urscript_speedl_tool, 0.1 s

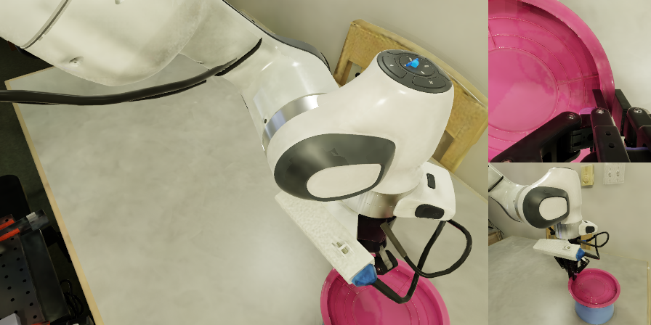R 152 560 318, -1 100 0, -52 -1 85, 11. Camera 677, 0 73 68, 100 0 0

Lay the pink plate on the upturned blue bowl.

speedl(in_tool([0.003, 0.006, 0.014, 0.00, 0.00, 0.00]), a=5)
rq_move(255)
